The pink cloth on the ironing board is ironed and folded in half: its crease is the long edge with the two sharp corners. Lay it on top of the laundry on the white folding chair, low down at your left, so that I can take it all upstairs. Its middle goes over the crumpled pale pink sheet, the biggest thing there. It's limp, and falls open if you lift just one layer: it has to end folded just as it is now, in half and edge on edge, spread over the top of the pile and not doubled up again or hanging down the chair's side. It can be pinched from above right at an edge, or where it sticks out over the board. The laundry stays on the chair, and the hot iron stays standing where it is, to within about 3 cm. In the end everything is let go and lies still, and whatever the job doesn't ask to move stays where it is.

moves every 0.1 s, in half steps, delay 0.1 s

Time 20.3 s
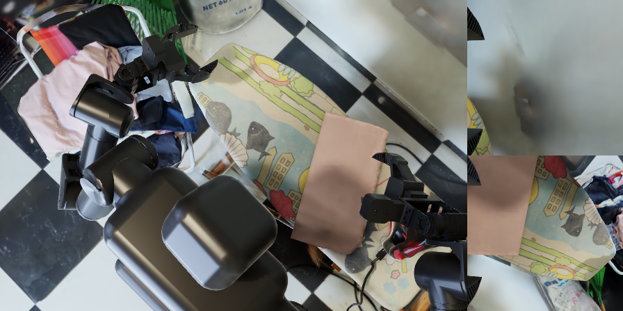C581 R574750284468582547513455588094e594707170 L488757365583524551551504414095e407783271

R476518561512460474500e520462572
R472528556511452470500e516452579
R474538544505450466500e508444586
R480548525500448466500e500436585
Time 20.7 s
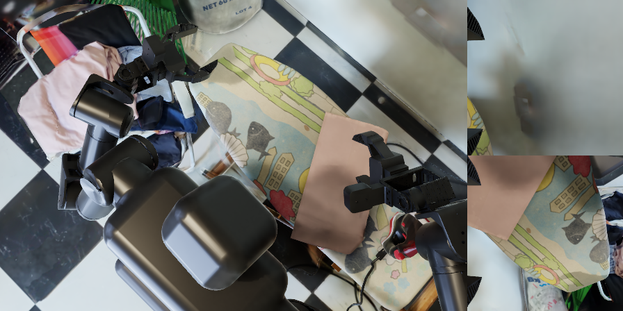C581 R569755296470584544476448582094e598700184 L488757365583524551551504414095e407783271

R492556507494446466500e490432586
R511560485487446464500e480430581
R529556467481450463500e472430575
R546546452477456464500e465432567
